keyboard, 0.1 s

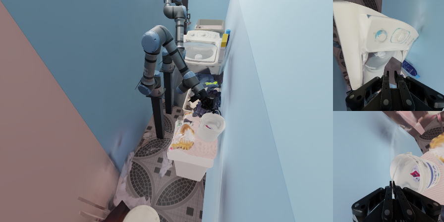R 299 768 711, 53 53 -66, -48 83 29, 5. L 266 637 2179, 48 71 -51, 81 -58 -4, 19. Camera 1738, -3 73 69, 100 4 0

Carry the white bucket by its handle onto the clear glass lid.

R> a1 r3 s1 x5 L> x19
